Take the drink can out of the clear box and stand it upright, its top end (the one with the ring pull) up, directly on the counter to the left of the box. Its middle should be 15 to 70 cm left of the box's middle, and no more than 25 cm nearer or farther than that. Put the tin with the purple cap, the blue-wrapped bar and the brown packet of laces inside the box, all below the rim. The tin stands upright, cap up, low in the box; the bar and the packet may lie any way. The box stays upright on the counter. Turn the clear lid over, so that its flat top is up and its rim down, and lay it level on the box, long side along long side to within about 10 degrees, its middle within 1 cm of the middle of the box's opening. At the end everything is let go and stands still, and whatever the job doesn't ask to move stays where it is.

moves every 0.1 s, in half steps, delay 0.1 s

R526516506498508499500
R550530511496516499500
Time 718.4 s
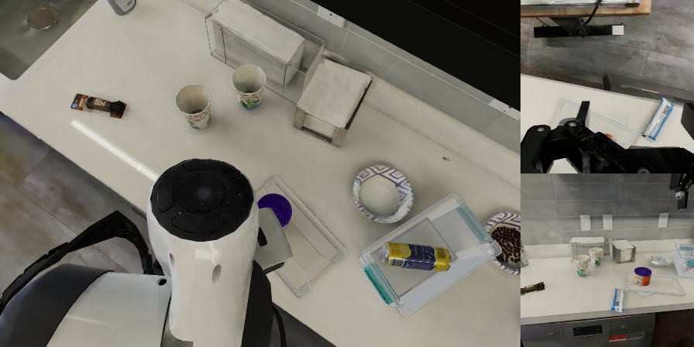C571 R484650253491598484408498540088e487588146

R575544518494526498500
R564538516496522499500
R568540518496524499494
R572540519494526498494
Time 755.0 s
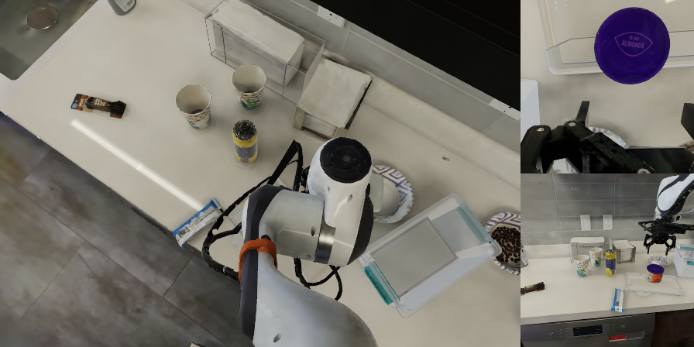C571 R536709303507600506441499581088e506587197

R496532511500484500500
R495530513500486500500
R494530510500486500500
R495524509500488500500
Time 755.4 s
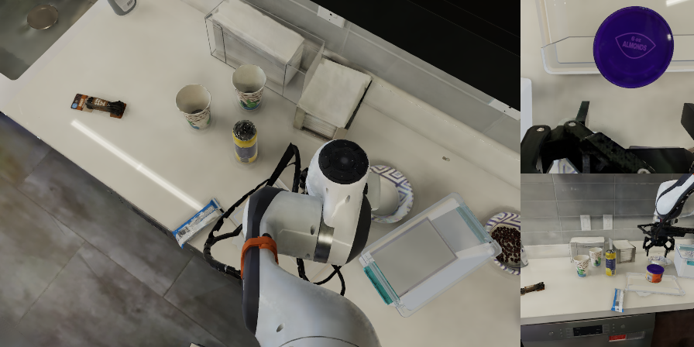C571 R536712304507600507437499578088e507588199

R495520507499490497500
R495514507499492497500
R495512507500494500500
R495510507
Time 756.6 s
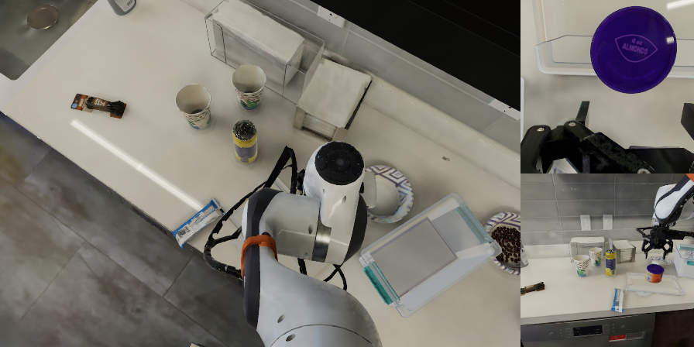C571 R535715305507600507434499575088e508589202

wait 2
R498522499
R497546497
R494568493
R494580489
R496564488
R492552482
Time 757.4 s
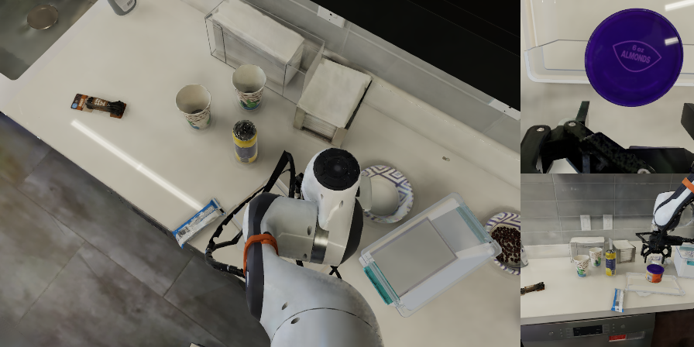C571 R534724304505600507433498574088e510591205

R487540478
R488528476500504496500
R482520474500504496500
R483514472500504496500
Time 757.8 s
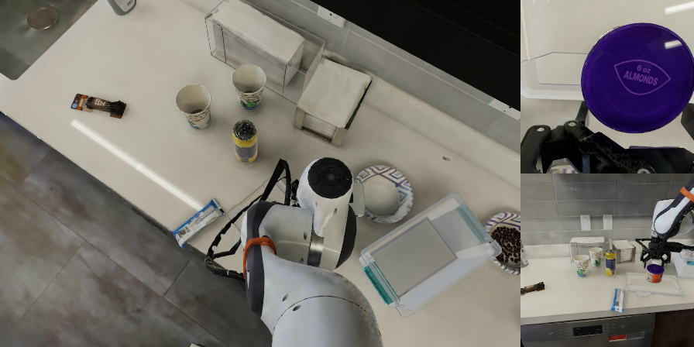C571 R532729303505600507433498574088e511592208

R485510473500504496500
R489506474500504496500
R489502474
R487500473
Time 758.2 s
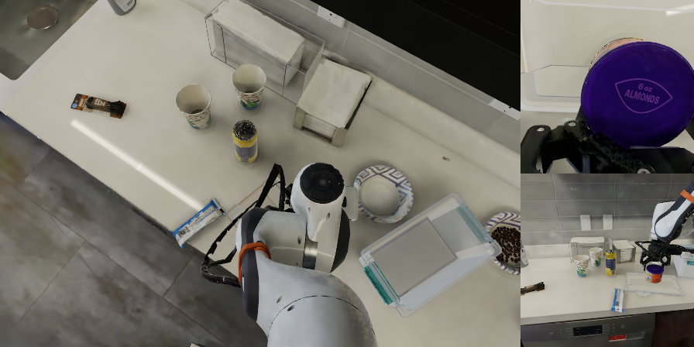C571 R530731301505600506433499574088e510592208

R487498472
R486496471
R491494473
R494492476
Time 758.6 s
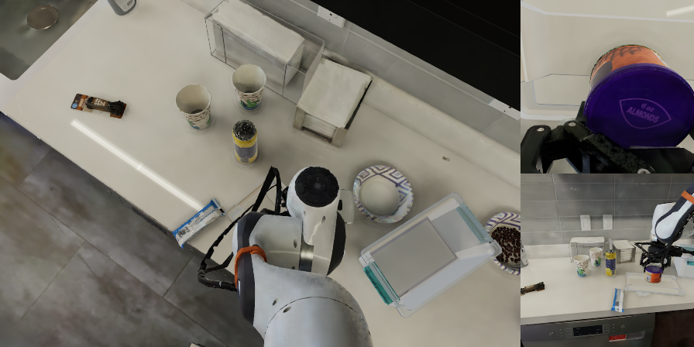C571 R528732300505600506433499574088e510592207

R497492480
R500492483
R500492483
R499494485
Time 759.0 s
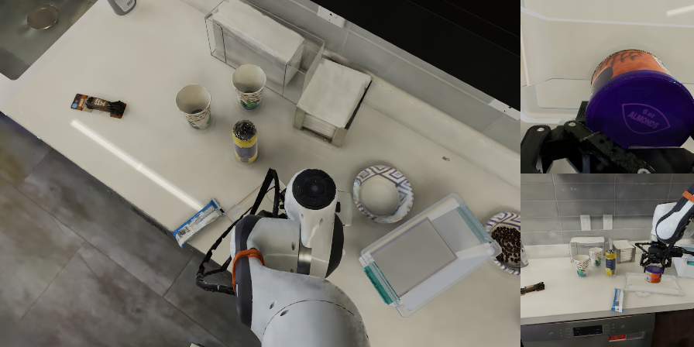C571 R527732299506600506433499575088e509592206

R501494487
R503496493
R503498497
hold
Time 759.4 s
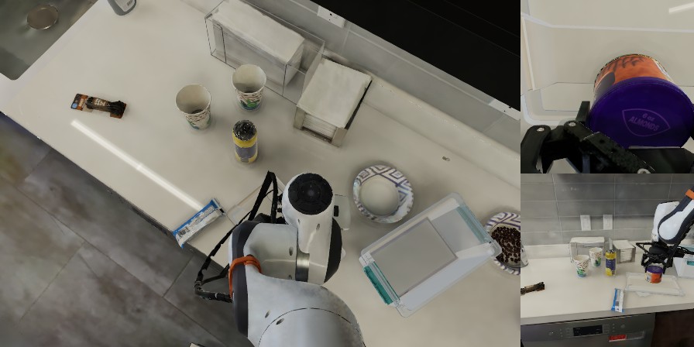C571 R527731297507600506434500575088e508591205

hold
hold
hold
hold
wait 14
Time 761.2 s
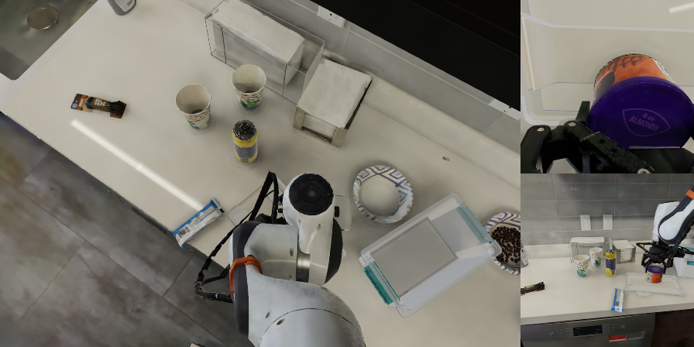C571 R527731297507600506434500575088e508591205

hold
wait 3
R499504497493500506500
R497510497488500515500
R497514497481500521500
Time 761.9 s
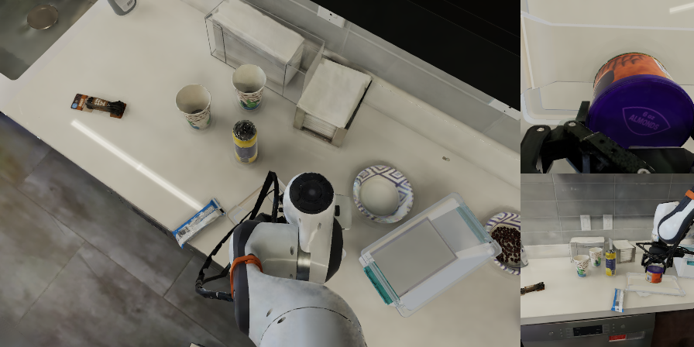C571 R528731297507600505434500575088e509591206

R496516499480500524500
R496512500484500520500
R493510502490498515500
R491506501496498511500
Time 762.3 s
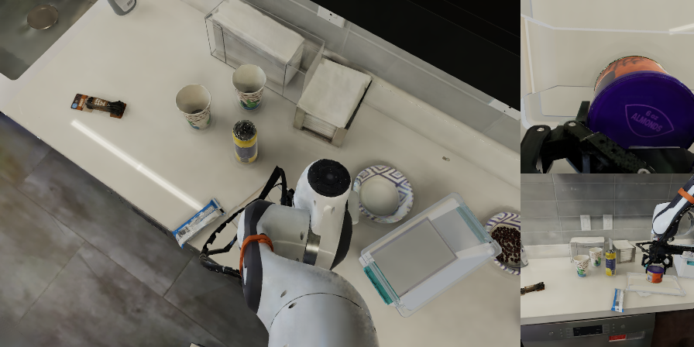C571 R528733297498600497434501575088e511593209

R487502499497500507500
R487498499498500506460
R488496498498500506460
R492496499498500506460
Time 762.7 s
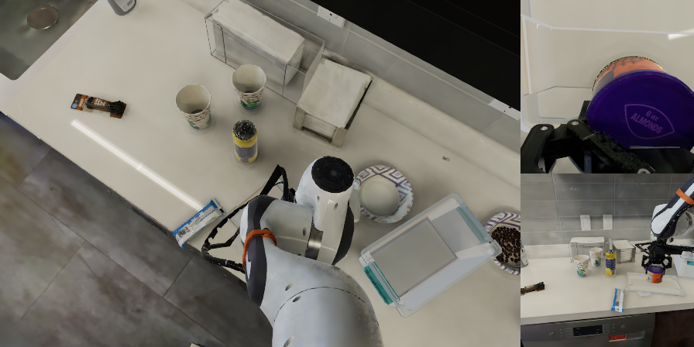C571 R527734297497600496434501575085e511594210

R496498499500500504460
R500498500501500503460
hold
hold
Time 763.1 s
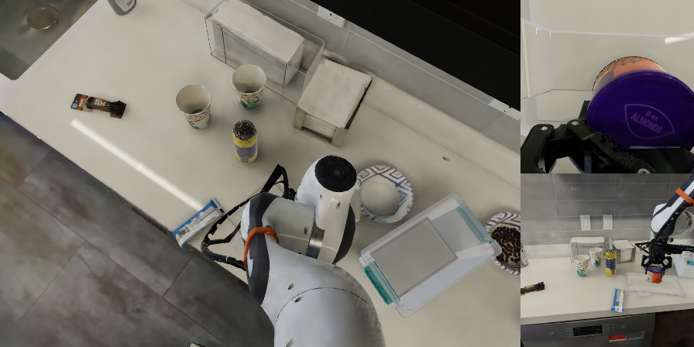C571 R527733297495600495434500575085e512594210

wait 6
R500492500501500498490
R500484500503500497490
R500476500504500495490
R500470500505500493490
R501472498505502493490
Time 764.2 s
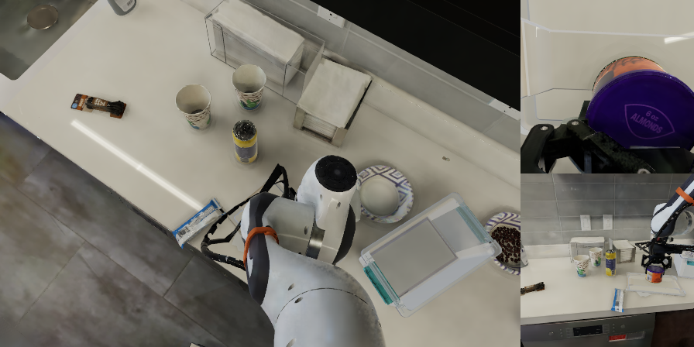C571 R527732297495600496434499575085e512593209

R500478496503502493490
R499484491502502494490
R499490491
R498492489
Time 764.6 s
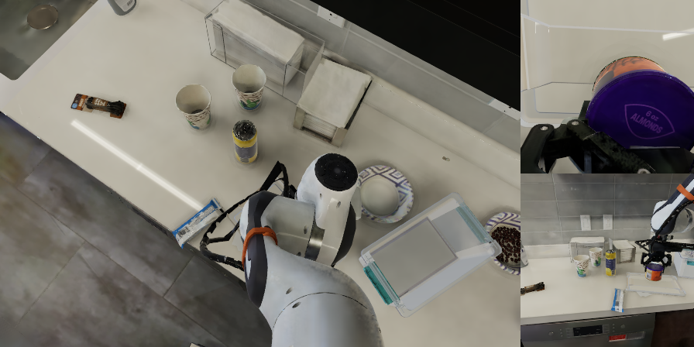C571 R527730298495600497434499575085e511593208

R498492489
R499492491
R500492494
R503496497
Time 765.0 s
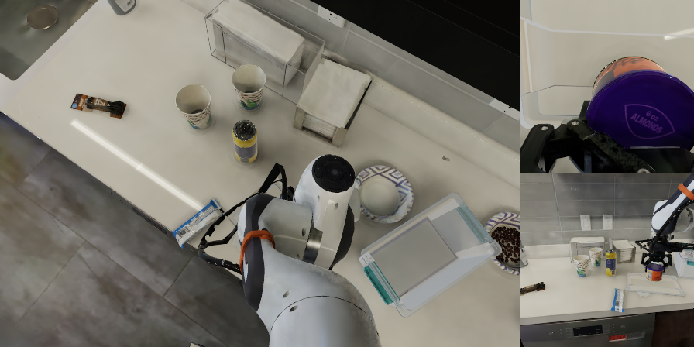C571 R526730297497600497434500575085e510592207

R504498500
R506502502
R506504502
R503504503
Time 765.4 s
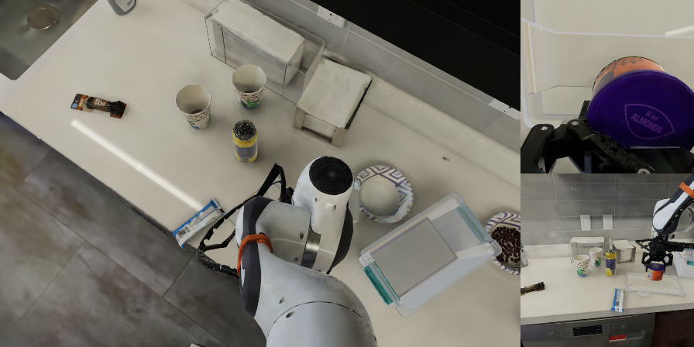C571 R527729297498600498434500575085e510592206

R501504503
R499504504
R499504504
R499504502
R501504503
R501504503
R501504503
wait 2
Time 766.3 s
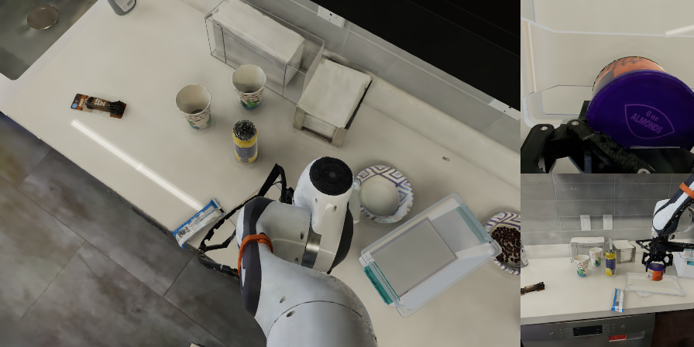C571 R527729297498600498434500575085e510592206

hold
hold
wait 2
R510462502500506500490
R518426498500514500490
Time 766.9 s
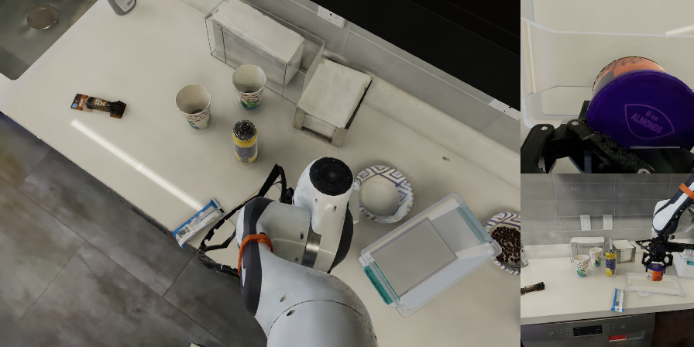C571 R527729297498600498434500576085e510591205

R537392488500530500490
R547370478498544499490
R555364468498552499490
R559368463500556500490
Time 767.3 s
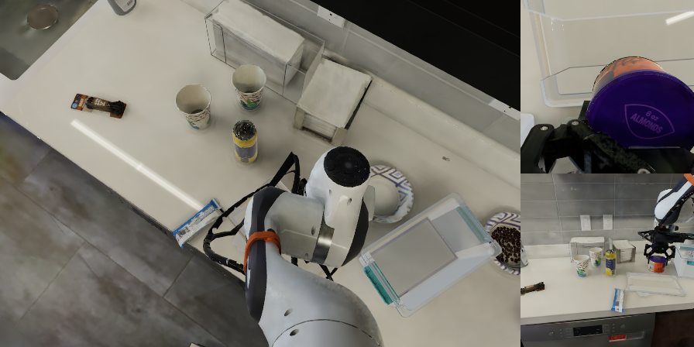C571 R535715298500600499448501585085e508589200

R565386461499558502490
R570404458499558502490
R573430460499556504490
R575448462499554504490
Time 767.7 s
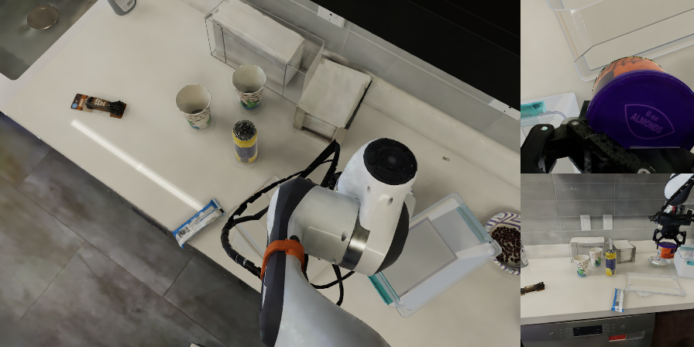C571 R547700293502600501474500596085e506586192

R559466469499542504490
R561480470499540504490
R565488469499540504490
R565492471499538504490
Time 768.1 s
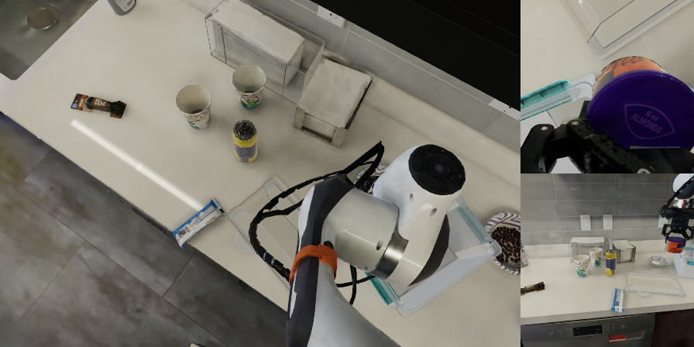C571 R559696289502600501495499600085e507586190

R572496470497538503490
R577500474497540503490
R576502476497538503490
R580504475497538503490
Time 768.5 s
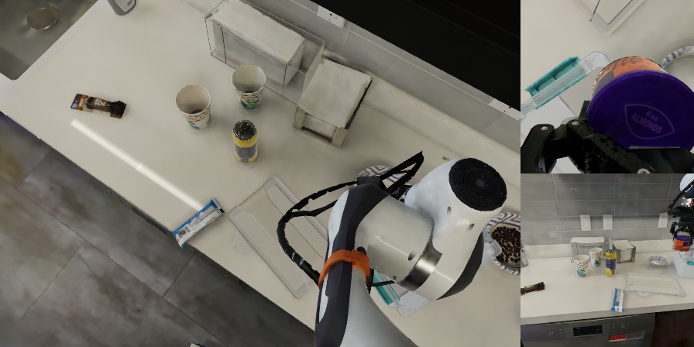C571 R571696285503600501514498599085e510586190

R582504476497538503490
R577504478497536501490
R555502485497528501490
R545502489497524501490
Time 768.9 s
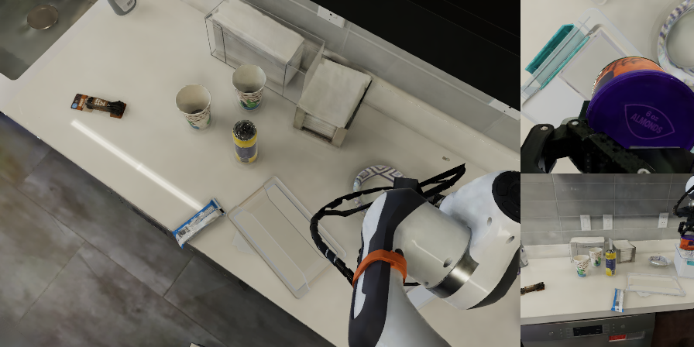C571 R582697282503600501529498596085e513587192

R538502491497520503490
R535502492497520503490
R534502490497518503490
R527500491497514503490
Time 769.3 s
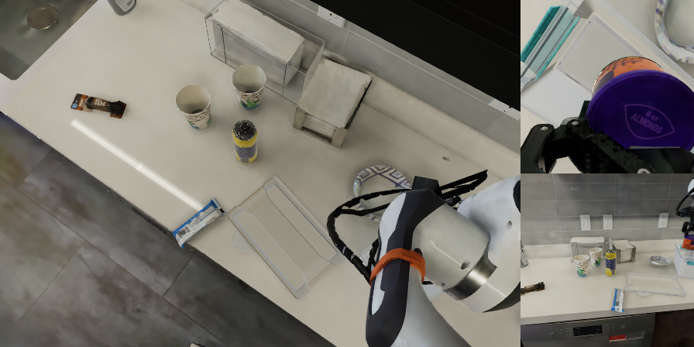C571 R588697281504600501538498592085e515588193

R523500492497512503490
R518498492497512503490
R516498491497512503490
R516500491497510503490
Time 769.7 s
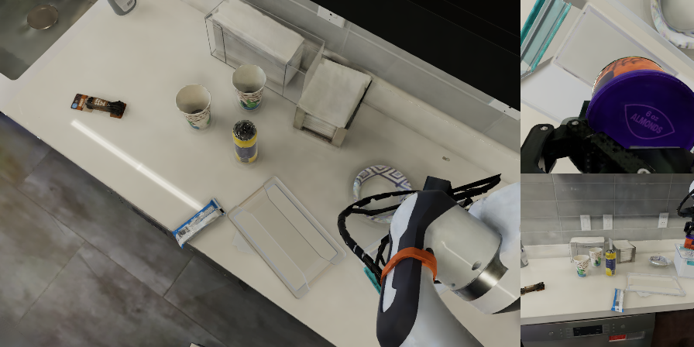C571 R592698280504600501544497590085e517588194

R514500492497508503490
R509500493497506503490
R504498495497506503490
R501498496497504503490
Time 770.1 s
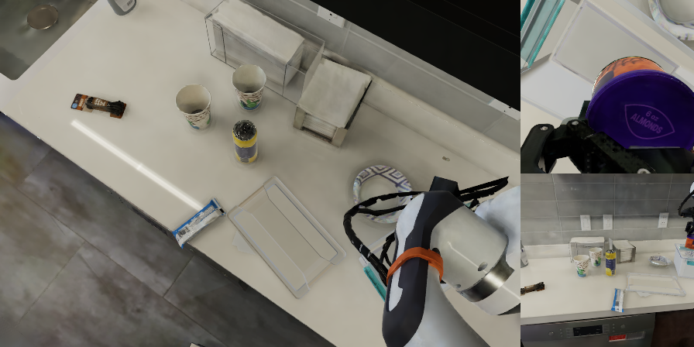C571 R594698279504600501546497589085e517589195

R500498496
R498498495
R498498495
R500498496
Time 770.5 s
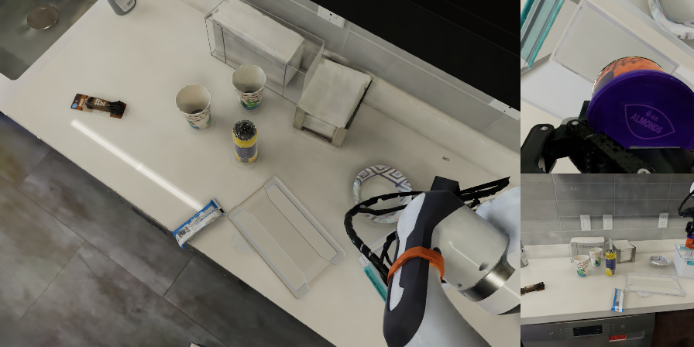C571 R594698279504600500547498588085e517589195

hold
hold
hold
R497500503
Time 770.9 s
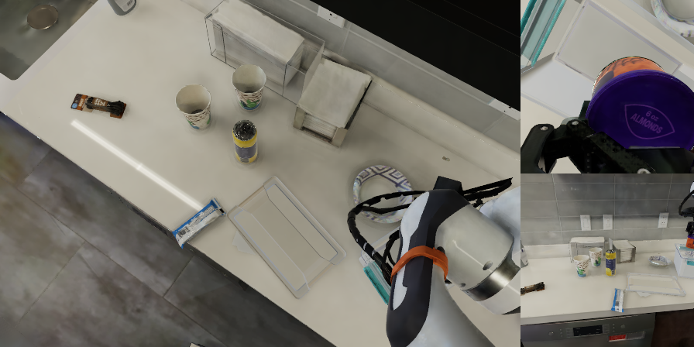C571 R595697278503600499548499588085e518589195

hold
hold
hold
hold
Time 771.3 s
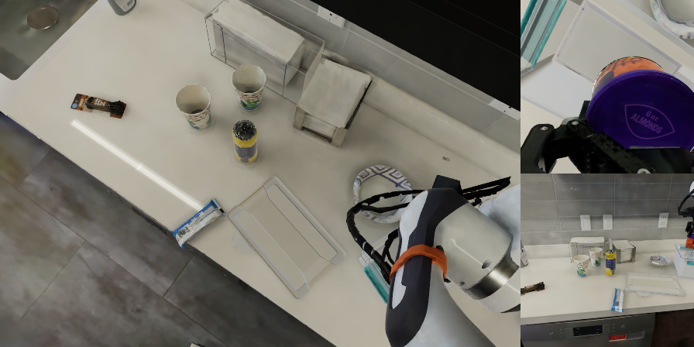C571 R594698279503600499547499588085e518589196

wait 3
R501528498
R503554499
R503584499
R502602501
R502588501
R500588500
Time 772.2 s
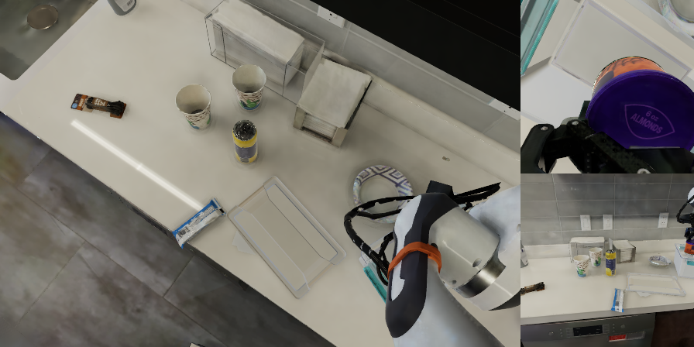C571 R594709278502600498547501588085e521591199

R500586500
R498570499
R498576499
R498580499
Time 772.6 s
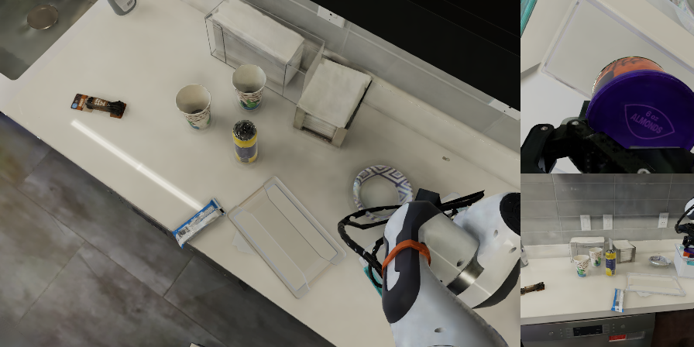C571 R595721279502600497547501588085e525595204

R498576499
R496572499
R496554499
R496540499
